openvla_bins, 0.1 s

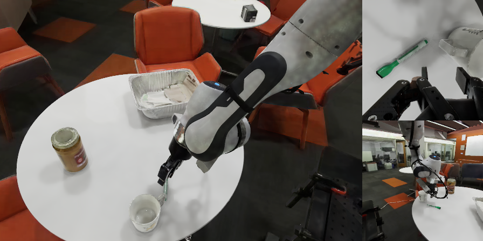R -48 182 740, -39 79 48, -45 29 -84, 46. Camera 769, 7 -70 -71

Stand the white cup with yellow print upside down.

129 128 127 132 114 125 133
